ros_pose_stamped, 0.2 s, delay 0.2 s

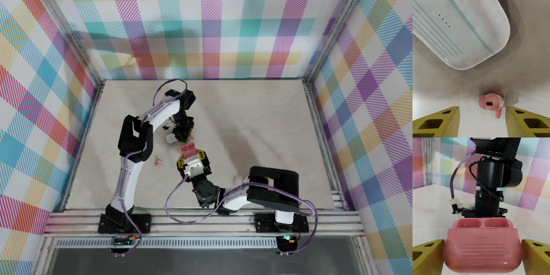R 218 45 167, 94 34 2, 33 -93 16, 60. L 379 75 29, -15 -13 -98, 94 -32 -10, 37. Camera -150 -24 942, 50 1 -87, 0 -100 -1
right_pose: {position: {x: 0.2183, y: 0.0449, z: 0.1672}, orientation: {x: -0.678, y: -0.175, z: -0.711, w: 0.063}}
right_gripper: {position: 0.0598}
left_pose: {position: {x: 0.3794, y: 0.0754, z: 0.0294}, orientation: {x: 0.806, y: 0.583, z: -0.099, w: 0.010}}
left_gripper: {position: 0.0369}

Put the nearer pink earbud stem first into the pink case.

right_pose: {position: {x: 0.2190, y: 0.0453, z: 0.1646}, orientation: {x: -0.678, y: -0.179, z: -0.710, w: 0.061}}
right_gripper: {position: 0.0192}
left_pose: {position: {x: 0.3844, y: 0.0709, z: 0.0182}, orientation: {x: 0.811, y: 0.577, z: -0.094, w: 0.024}}
left_gripper: {position: 0.0378}
